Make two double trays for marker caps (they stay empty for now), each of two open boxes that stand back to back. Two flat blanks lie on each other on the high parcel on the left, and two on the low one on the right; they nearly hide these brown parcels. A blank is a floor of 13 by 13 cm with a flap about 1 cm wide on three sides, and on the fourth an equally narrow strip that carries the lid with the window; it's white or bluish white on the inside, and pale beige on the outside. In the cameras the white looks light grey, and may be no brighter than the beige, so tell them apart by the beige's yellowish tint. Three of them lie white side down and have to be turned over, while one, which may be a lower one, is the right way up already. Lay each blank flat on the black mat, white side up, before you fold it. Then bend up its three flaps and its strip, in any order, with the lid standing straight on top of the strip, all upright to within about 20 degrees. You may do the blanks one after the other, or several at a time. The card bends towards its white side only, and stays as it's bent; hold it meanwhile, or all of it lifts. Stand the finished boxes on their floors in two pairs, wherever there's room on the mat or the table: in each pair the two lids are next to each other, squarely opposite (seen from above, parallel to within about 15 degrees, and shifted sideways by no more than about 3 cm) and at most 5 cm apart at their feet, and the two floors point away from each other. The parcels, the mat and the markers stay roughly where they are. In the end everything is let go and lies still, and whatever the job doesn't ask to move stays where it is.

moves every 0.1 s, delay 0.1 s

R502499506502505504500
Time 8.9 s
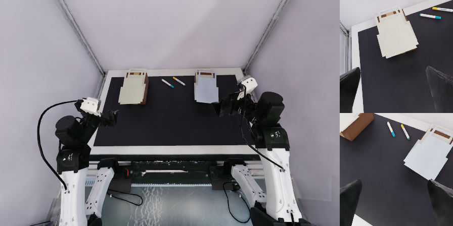C560 R548633341455525586589502546094 L420637338524516596594520473093

R505497512504510508500
R506504521506516516492
R508507527508522523492
R508516532510527531485
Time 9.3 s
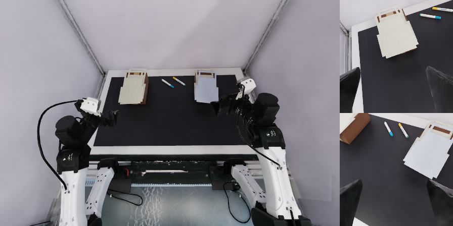C560 R549638344460524588592510539089 L420637338524517596594520473093

R509519536512532538491
R509524539513534542485
R510524540514535545490
R510523540515535546484
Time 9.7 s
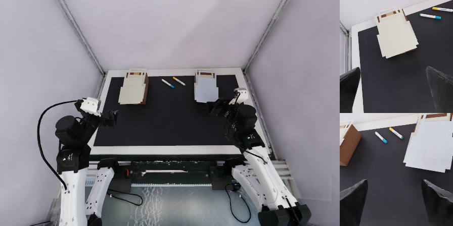C560 R548653351475518595593532518076 L420637338524517596594520473093

R509527540514534547490
R507534538512533544485
R506537535511532542490
R505534529508528534488
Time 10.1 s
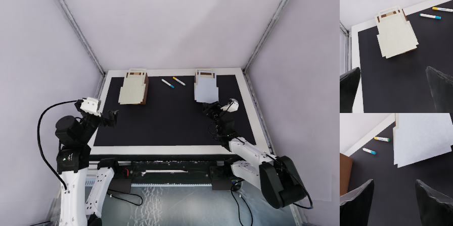C560 R547677363499519598579561489058 L420637338524517596594520473093

R504527525508524528493
R502512518507517519494
R499506515506511512500
R497490514508507508500
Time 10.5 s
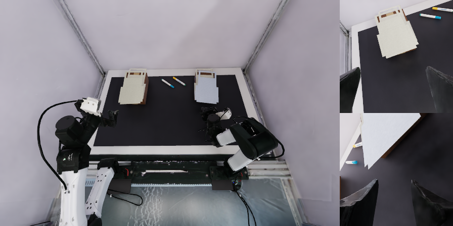C560 R548699368516529594560573467046 L420637338524517596594520473093

R498483513509505506500
R499481510508504505500
R499482508507503504500
R499484508507503503500
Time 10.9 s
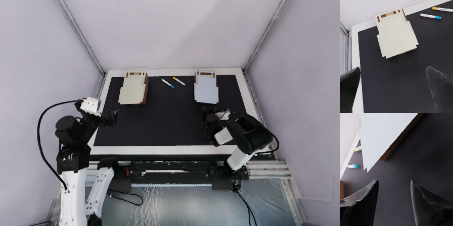C560 R548700370519529594555576466045 L420637338524517596594520473093

R499484508506502503500
R499485507506502503500
R499490504504501502500
R500494501
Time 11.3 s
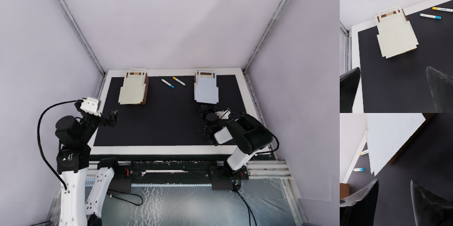C560 R547697372520525595553578468045 L420637338524517596594520473093

R500497500
hold
hold
hold
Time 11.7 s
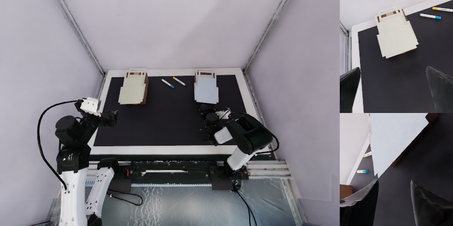C560 R548696372520524595552579469045 L420637338524517596594520473093

R498497501502500507500
R496495503504501513500
R493493506507502524500
R492494508508503532500
R491500510508503538500
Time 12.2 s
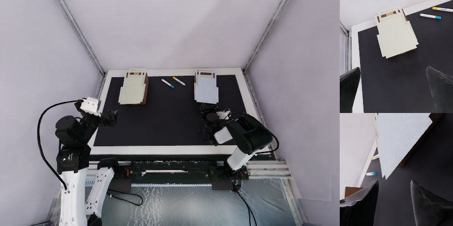C560 R547694373520522596544585472045 L420637338524517596594520473093

R491503511508502540500
R491506513507501536500
R493506514506500531500
R496506519505500521500
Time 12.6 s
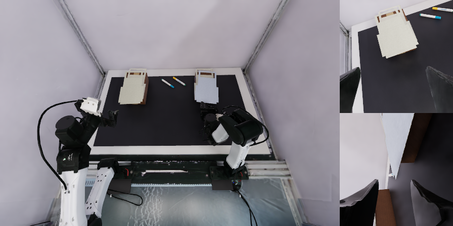C560 R545695375517521596512597477045 L420637338524517596594520473093

R500507522503499513500
R502508524502499506500
R504509523501499502500
R504509517
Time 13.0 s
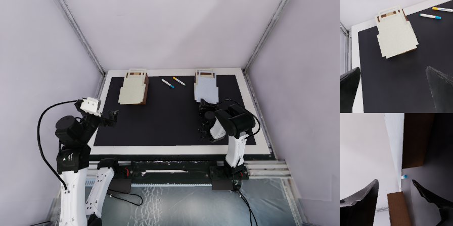C560 R545696382515518597495598483045 L420637338524517596594520473093

R503510512
R502509506498498499491
R502509503498499499491
R501509501498499498493
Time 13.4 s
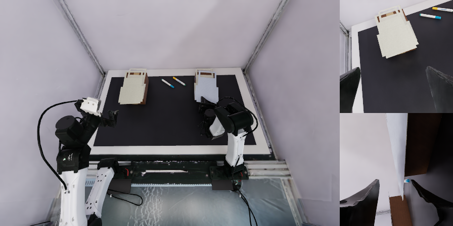C560 R546696386515517597494599484042 L420637338524517596594520473093

R502510500497499498500
R502510500498499498500
R502510500498499498500
R501509500498499498500
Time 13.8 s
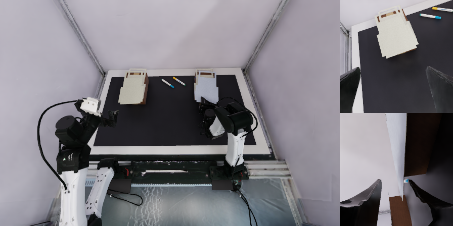C560 R546696386515517597494599484036 L420637338524517596594520473093

R501505500
hold
hold
hold
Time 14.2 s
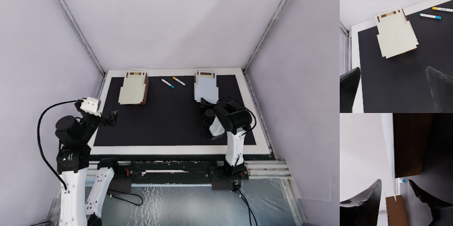C560 R546699386515518597496598482036 L420637338524517596594520473093

R500497501500500500486
R500494501501500500486
R500489501503500500478
R500483500505500500487
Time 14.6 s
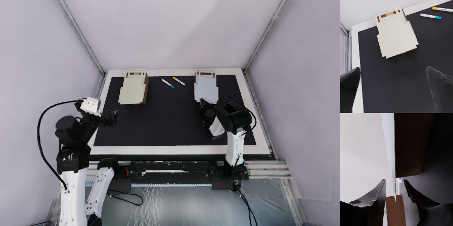C560 R546699386514518597496598482023 L420637338524517596594520473093

R500479500507500499486
R501476500508500499494
R501470499508500499491
R501465499508501500500
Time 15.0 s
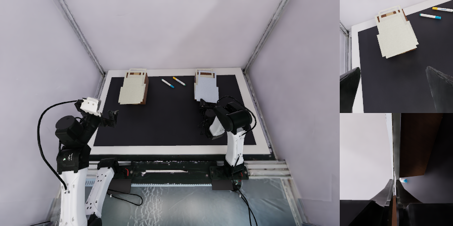C560 R546697386514515598498599485002 L420637338524517596594520473093

R501459495509501500500
R500458491509500501500
R500473490506500500500
R501487490
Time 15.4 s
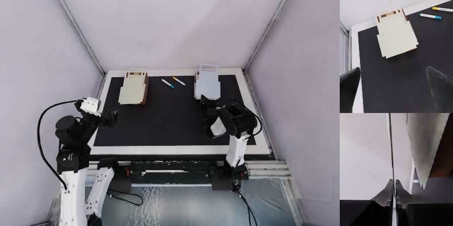C560 R546686386514506599498600494002 L420637338524517596594520473093

R501496493
R502498493
R501498494
R501497494
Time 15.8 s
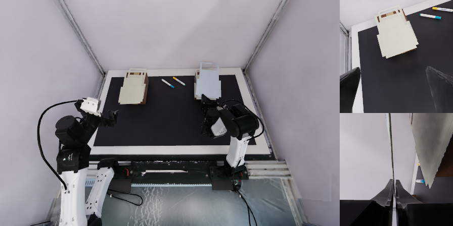C560 R546685386514505599498600495002 L420637338524517596594520473093

R501496495
R500494497
R500494498
R499497499
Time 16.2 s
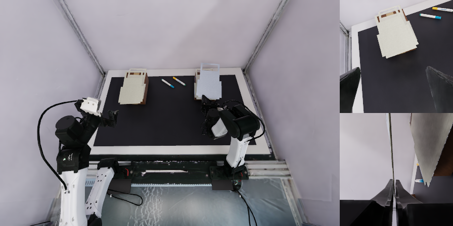C560 R547684385515505599499600495002 L420637338524517596594520473093

hold
hold
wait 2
R496496495502496500499
R491490490504491500498
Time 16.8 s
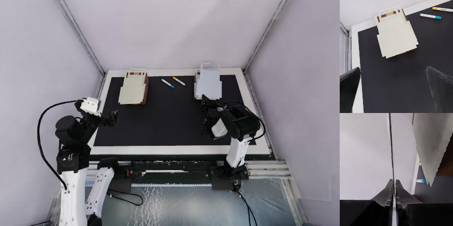C560 R547684384515504599498600496002 L420637338524517596594520473093

R485486479505482500499
R479482471505475500499
R476479459504467501498
R476476452504461502498
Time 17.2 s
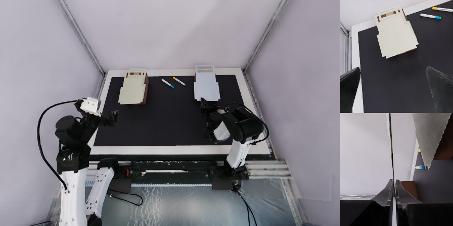C560 R543683377500505600499600495002 L420637338524517596594520473093

R476476448502457502498
R474481446499454502499
R473489447497454501499
R473497447494453499498
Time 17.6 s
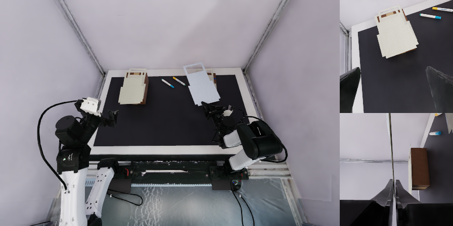C560 R541672363468497595498600503002 L420637338524517596594520473093

R474506450492454498499
R475509452492455497499
R475515456492456497499
R476517461492457496499
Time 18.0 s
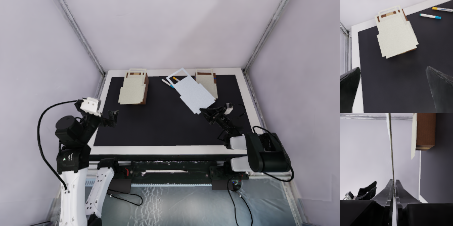C560 R536670351435498576499600502002 L420637338524517596594520473093

R477518467493458496499
R479521470493459495499
R480526472493461495499
R481530473492463495499
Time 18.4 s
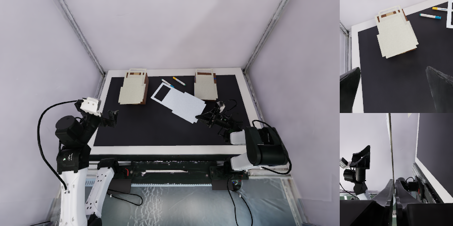C560 R529673343412504547504600500002 L420637338524517596594520473093

R479536476493466495499
R478541479493470494499
R478547484494475494499
R478550487494478494499
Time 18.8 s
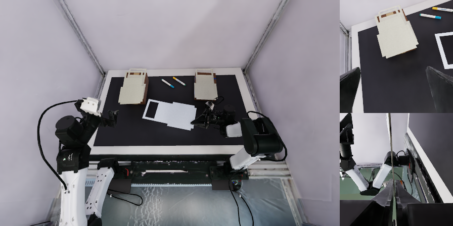C560 R522681338402511519511599501002 L420637338524517596594520473093

R481547490493482495499 L499501500
R484541492493485496499 L497502500499498501500
R490530493493489497499 L498505500497498504500
R494523494493492498499 L499509501494498506500
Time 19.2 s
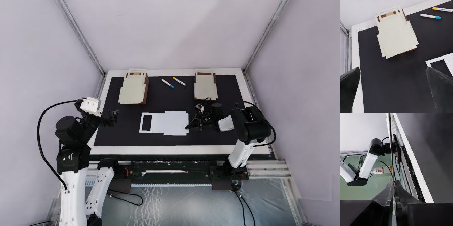C560 R515694337402518503518598502002 L420637338523517596594520473093

R499523493492495494514 L510514502488502512500
R501526492491497491510 L518516504484505516500
R503530492490498484517 L532515505480512522495
R504534491490499479507 L539515505478516526495
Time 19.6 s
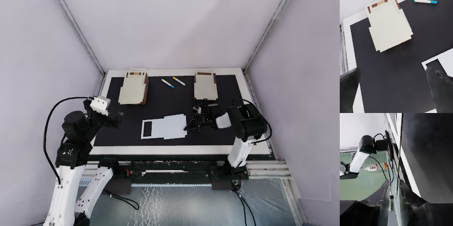C560 R514700337403524499524597502013 L427642339529531591589525463092

R506533491490499474506 L544516505476519529494
R507531491490499471500 L548518504475522530500
R506522492492499471507 L548518504475522529495
R505512493494499471507 L548516503475523528500
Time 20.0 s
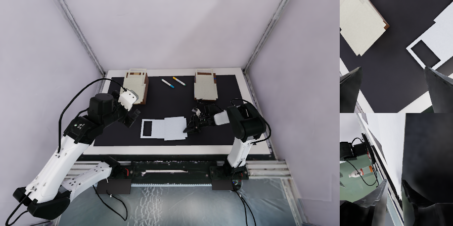C560 R514709336411546499546589499019 L446648343537562569568533434086

R505503493495498478506 L547517505477522526500
R508500493495498484500 L547518505480521524500
R518502489493498483506 L546527506483520520500
R525502485492498480505 L545537506484518518500
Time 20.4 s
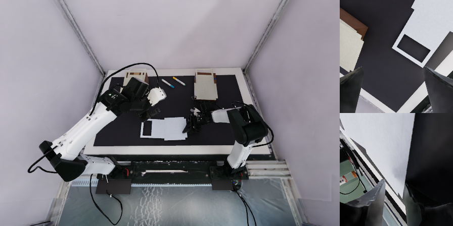C560 R513710337422562498562578502026 L463654348531583547545530416083

R538497484493496478515 L541549506485516517500
R549493483492495477512 L540555505485515515500
R561486484492495479524 L538560502485515514500
R570482485492496482517 L537561500484515514500
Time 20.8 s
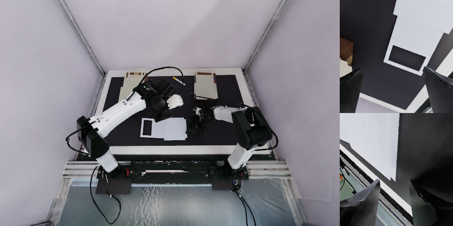C560 R520709335433574497574567504040 L478670352520594528525522406083

R573477486493496484528 L536559500484515513506
R572475487493496486517 L536557500484515513506
R563476490493497489524 L530549499486512511506
R556477491493498491513 L525541498488511510500
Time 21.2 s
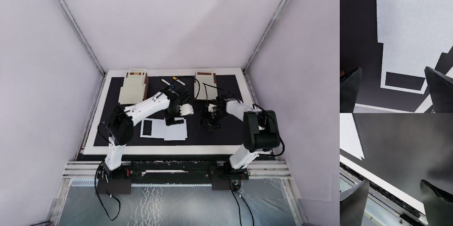C560 R543704338449586499586551504074 L493695354505599510508509401089

R539481492494500495514 L517526497491507507500
R526484493494501498505 L513514498493505504500
R512489491494501500500 L506503496495503502500
R504490490493501501500 L501497494496502501500
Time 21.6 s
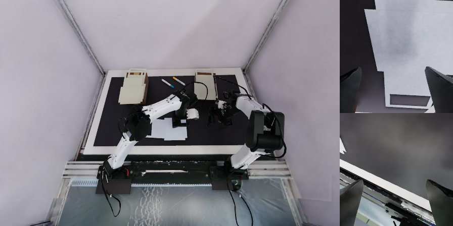C560 R556701340456590501590544504089 L500707356500600504501504400090

R500491490493501502500 L498495492496502501500
R500491490493501503500 L497495492496502501500
R499491491494501503500 L497495492496502501500
R499491491494501503500 L498495492496502501500
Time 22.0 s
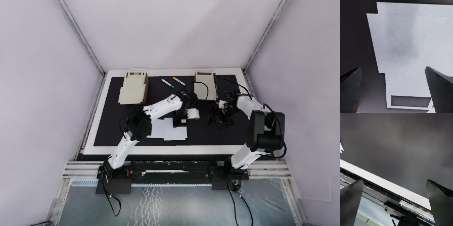C560 R556701340457590501590543504089 L501707356500600504501504400090

R499493491494501503500 L498495493496501501500
R498495491495501503500 L499495495
R497497492495501503500 L500498497
R497498494497500502500 L499501498
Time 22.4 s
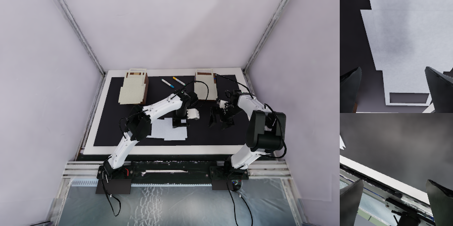C560 R557699339456590498590544502089 L500705355499600501500501400090

R497499497
hold
hold
hold
